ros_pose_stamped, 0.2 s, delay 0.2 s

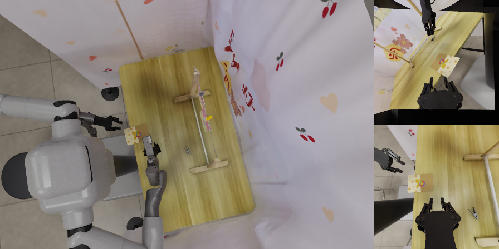R 245 71 109, -4 60 -80, 100 6 0, 27. L 78 220 51, 86 -35 -37, -51 -65 -56, 35. Camera 419 -20 1446, 3 12 -99, 98 -19 0
right_pose: {position: {x: 0.2450, y: 0.0714, z: 0.1094}, orientation: {x: -0.650, y: -0.691, z: -0.215, w: 0.232}}
right_gripper: {position: 0.0270}
left_pose: {position: {x: 0.0777, y: 0.2196, z: 0.0513}, orientation: {x: -0.719, y: 0.410, z: -0.556, w: 0.075}}
left_gripper: {position: 0.0349}

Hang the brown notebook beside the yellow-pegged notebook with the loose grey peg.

right_pose: {position: {x: 0.2674, y: 0.0664, z: 0.1102}, orientation: {x: -0.632, y: -0.723, z: -0.192, w: 0.201}}
right_gripper: {position: 0.0325}
left_pose: {position: {x: 0.0735, y: 0.2226, z: 0.0465}, orientation: {x: -0.677, y: 0.468, z: -0.559, w: 0.099}}
left_gripper: {position: 0.0420}
